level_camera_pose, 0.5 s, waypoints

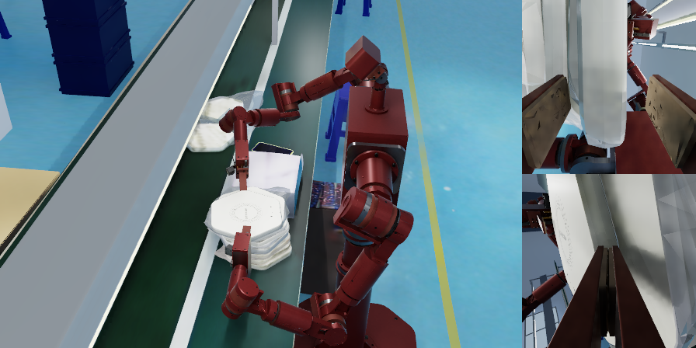R -58 1120 1556, 6 50 -87, -4 87 50, 0. L -42 1127 1322, 11 0 99, 0 -100 0, 47. Camera 1300, 0 56 83, 100 0 0
R486780639506550413496587550000 L490782581511500599500400500047

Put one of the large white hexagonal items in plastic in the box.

R486780638506550414496587550000 L489782581511500599500400500000
